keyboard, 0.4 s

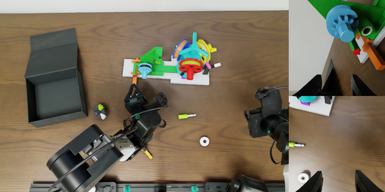R 310 701 191, -11 81 57, 98 0 19, 36. L -44 801 305, -15 24 96, 30 94 -18, 32. Camera 915, -2 94 33, 100 2 0

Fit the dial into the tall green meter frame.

L> a35 r1 s13 k8 e2 j5 x1
